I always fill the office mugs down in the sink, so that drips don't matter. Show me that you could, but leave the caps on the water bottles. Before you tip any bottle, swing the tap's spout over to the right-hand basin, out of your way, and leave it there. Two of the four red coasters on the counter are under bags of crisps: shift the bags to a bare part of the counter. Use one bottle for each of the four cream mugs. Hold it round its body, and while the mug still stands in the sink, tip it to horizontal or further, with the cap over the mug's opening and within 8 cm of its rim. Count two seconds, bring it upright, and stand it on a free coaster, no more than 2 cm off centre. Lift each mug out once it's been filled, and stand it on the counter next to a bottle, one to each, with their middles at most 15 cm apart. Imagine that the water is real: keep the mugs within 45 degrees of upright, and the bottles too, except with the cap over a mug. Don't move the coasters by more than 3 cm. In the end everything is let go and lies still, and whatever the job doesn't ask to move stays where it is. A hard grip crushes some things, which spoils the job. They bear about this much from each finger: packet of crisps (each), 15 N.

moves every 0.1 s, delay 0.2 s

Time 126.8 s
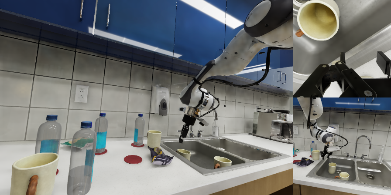C496 R558556441472596507473499404056e600430339

R511505518501500497500
R504499514501499497500
R503496511501499497500
R502496510501500497500
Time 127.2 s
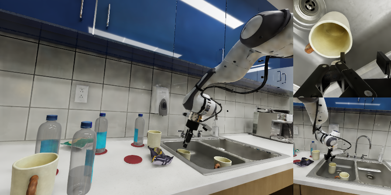C496 R564563445473596507472498404056e602435344

R502497509
R502498508
R501499505
R501501502
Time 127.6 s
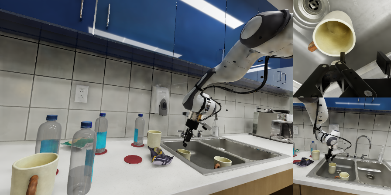C496 R564562447474596508473500404056e602435345

hold
R501501498
R501500498
R501499498
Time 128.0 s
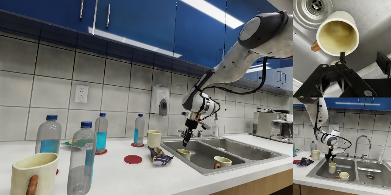C496 R564562448475596508472501404056e601436345

hold
hold
hold
hold
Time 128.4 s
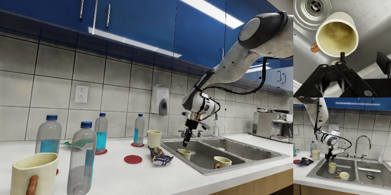C496 R565562448475597507472500404056e601436346

hold
R500511499
R500523499
R500539499
R500552501
R500551504
R499546506
R499530508503499500500
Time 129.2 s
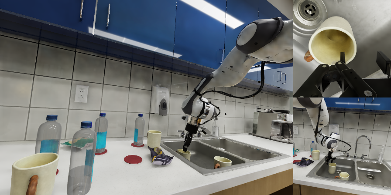C496 R565571446475597505471498404056e601440349

R499516510503498500500
R499507510504498500500
R499503509504498500500
R500502507504498500500
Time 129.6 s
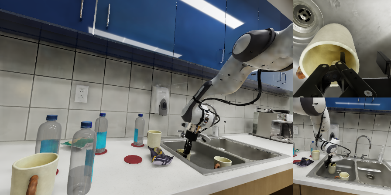C496 R565580445475597504471497404056e601445353

R500503506503498500500
R500504506503498500500
R500504506503498500500
R500504505503499500460
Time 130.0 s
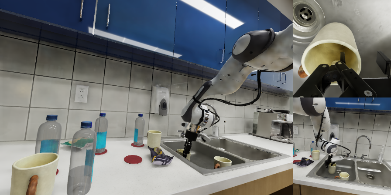C496 R565580446475597505471497404056e601445353

R500504503502499500460
R500503502501500500460
R500502501501500500460
R500500500500500500467
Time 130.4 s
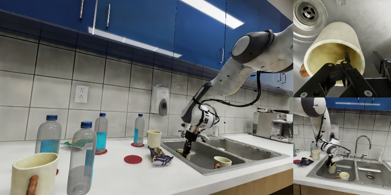C496 R565581447475597507472500404038e601446354

R499499500500500500477
R500499499500500500487
R500499499500501501493
R500483499500501501493
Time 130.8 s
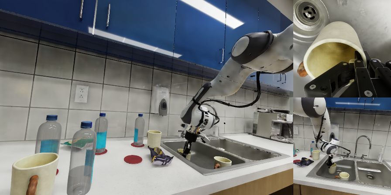C496 R565582448475597507473500404008e601446354

R499468499500501501493
R499456499
R499446498
R499453495
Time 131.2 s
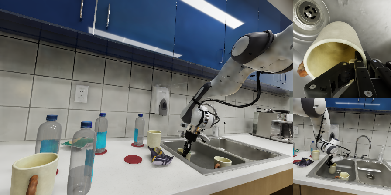C496 R565581448476597508473501404008e601446353

R500465492
R500477490497502501492
R500486488497502501493
R500489488497502501492
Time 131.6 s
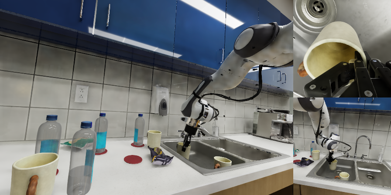C496 R565571450476597509474503404008e601441350

R500488489497502501493
R500488491498502501492
R500489493
R499492495
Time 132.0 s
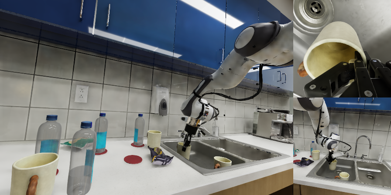C496 R565570449476597508473501404008e601441349

R499496497
hold
R499502501
R499503502
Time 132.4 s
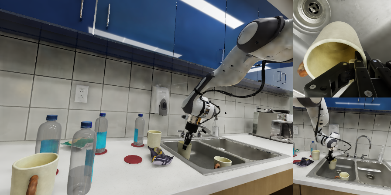C496 R565567447475597507472500404008e601438347

R499502503
R499502503
R499502503
R499502503
R499502503
R499502503
R499488503
R499475503
R500451503
R501430501
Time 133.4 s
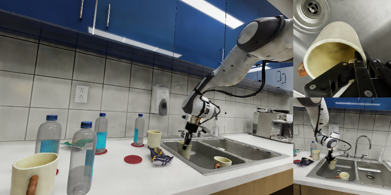C496 R565567447475597507472500404008e601437347

R497415492
R493408483
R481421462500501501492
R471437445500502502492
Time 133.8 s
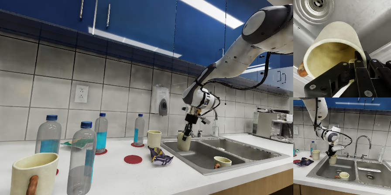C496 R564550448474596508472500404008e601432340

R464457429
R461470419499501501492
R459476417500499500492
R457478419501498500492
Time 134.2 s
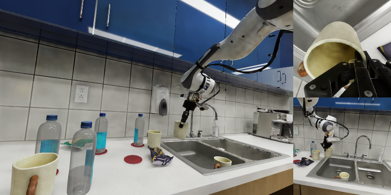C496 R553531437471595508472499404008e599422326

R456479424502496499492
R454480428503495499492
R452483432504493499492
R450485435504491499492
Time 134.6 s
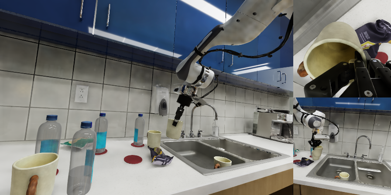C496 R537526414469595504476496403008e595415310

R447489438504488498492
R445491441504486498492
R441494445504484498492
R438496448503482498492
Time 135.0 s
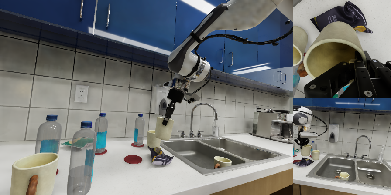C496 R519523393470595501488497401008e592413298

R435499455503481498493
R431500462503481498492
R424503474503482498493
R416506484502483499492
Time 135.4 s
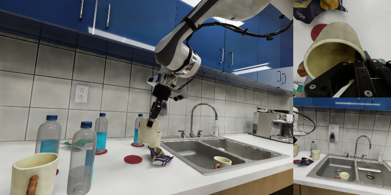C496 R500524375472596496508498400008e589413296

R410510499501485500493
R405514510500488501493
R404518524500491502493
R404521534499494502493
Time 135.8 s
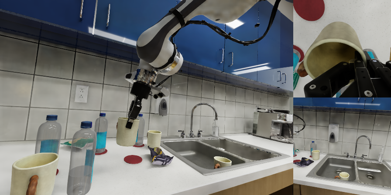C496 R479525365476597494525500403008e584416305

R417530538499497501492
R430538539
R452544532
R468545524
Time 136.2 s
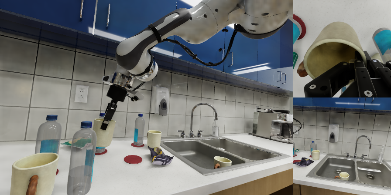C496 R455530370474596492532500405008e573427324

R482535516
R490524512
R493514509503500499492
R495508508504500500492
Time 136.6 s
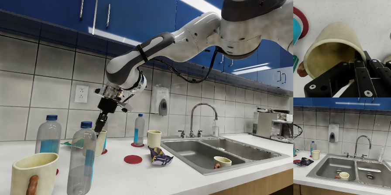C496 R447542374475596488532497405008e564438333

R496507507504500500493
R496508507505500500492
R497510506504500500493
R498512505504500500493
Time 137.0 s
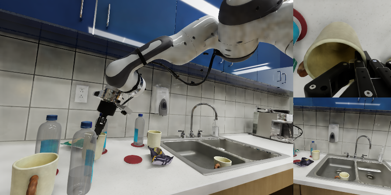C496 R446545374475596488532496405008e563440334

R499513505504500499493
R500513505505500499493
R500511505505500499492
R499508505505500500493
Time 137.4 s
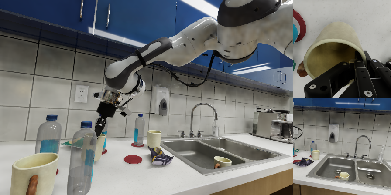C496 R446546374475596487532496405008e563440335

R499506505505500500493
R500505506505500500493
R500505506504500499493
R500505505504500499493
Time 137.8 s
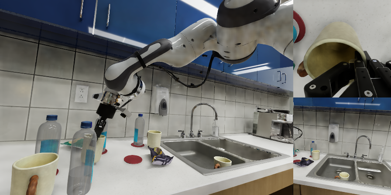C496 R446547374475596488533496406008e563441335

R500505504504501499493
R500503503
R500502501
hold
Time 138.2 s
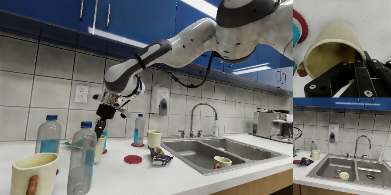C496 R446549375475596491532499405008e562441335

hold
R502499501
R501499500
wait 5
R501499500500499500533
R501499500500499500533
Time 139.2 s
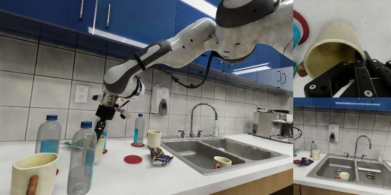C496 R446549375476597492532500405008e561441334

R501498499500499500531
R502500499499499500521
R502489498499499500512
R503476497
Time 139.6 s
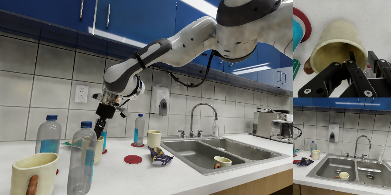C496 R445547376475597493532501405032e562440334

R505460495498499501500
R508448493496499502500
R517458487493498506500
R525473482491496511500
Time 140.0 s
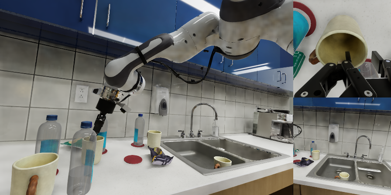C496 R444540377473596495532504405040e564437332

R538490474489494517500
R545500470489493523500
R552500463489494526515
R556496459489496528515
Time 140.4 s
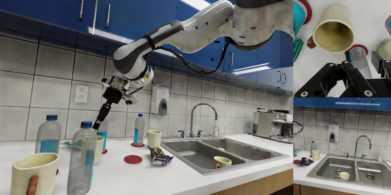C496 R448529372461591486534500406040e573430329

R551490453491497527532
R543486449492497525523
R530486454495497521532
R518484462496498518525
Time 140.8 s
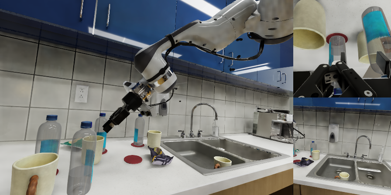C496 R462528360438574472538497408058e590424328

R505483477498498514516
R495480489498499511507
R490479499498499510500
R488478503499500509500
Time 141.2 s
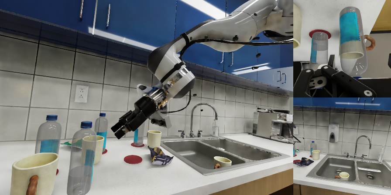C496 R471529348432566469540498408087e601422327

R488479505499500508500
R488479505499500508500
R490482505499500507500
R492486505499500505500
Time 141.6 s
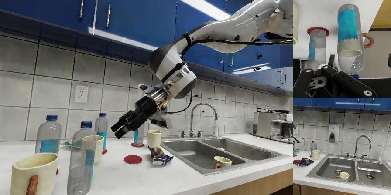C496 R471528347430564468540499409087e603423328

R494491503499500503500
R497496501
hold
hold
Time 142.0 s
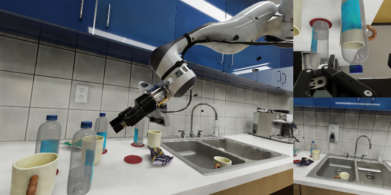C496 R469524348427560468540500408087e605424330

hold
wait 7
R492509498
R482516497
R471523496
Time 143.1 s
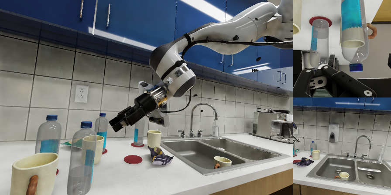C496 R468523348426559467541500409087e605424331

R462527497
R460527495
R461528494
R466527495498502502500
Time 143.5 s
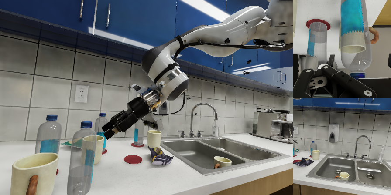C496 R462529345428562467542500409087e598426334

R471526496498502502500
R476523498498501502500
R481520499
R487516500
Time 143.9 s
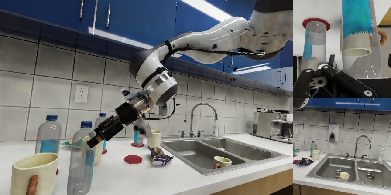C496 R453535342428562468541500409087e590432339

R491514500
R495512500
R497512500
R498511500
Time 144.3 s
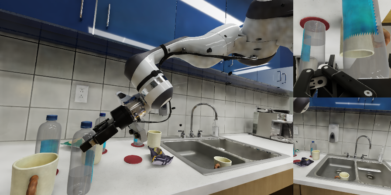C496 R450537341427560467541499409087e587435342

R498511499
R498510499
R498510499
R499510499
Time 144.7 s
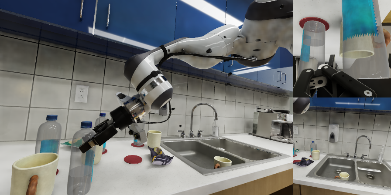C496 R450537340427560467541499409087e587436343

R499510498
R500509498500501501460
R501508497500500501460
R501507497500500500460
R501505497500500500460
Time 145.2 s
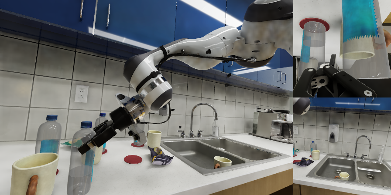C496 R449538340427560468540500409079e587436344

R501505498500500500460
R501505498500500500460
R502491497500500500460
R502477498
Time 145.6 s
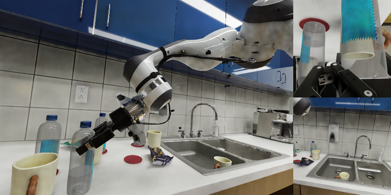C496 R449538340427560468540500409067e587437344

R502466498
R503458500
R506467500
R508479499500500497490
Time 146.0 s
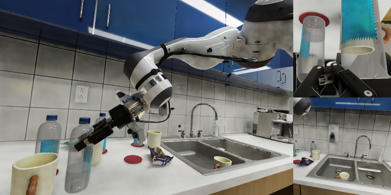C496 R448534340426559468540501408067e588436344

R509490498500500496490
R508495497499499497490
R507495498498499497490
R506494499498499498490
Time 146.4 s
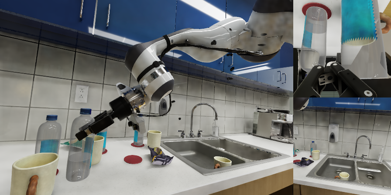C496 R448528340425559469540502408067e590432340

R505494500
R504496500
R502498499
hold
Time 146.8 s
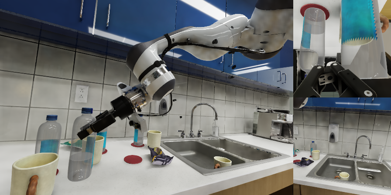C496 R449527340426559468540500408067e590431338

hold
hold
hold
hold
